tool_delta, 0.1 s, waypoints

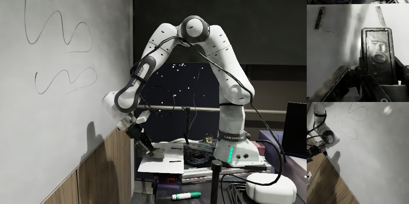R -6 435 855, 63 77 -8, -14 1 -99, 47. Camera 526, 0 21 98, 100 0 0

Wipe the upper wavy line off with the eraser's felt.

R544510439508488500460
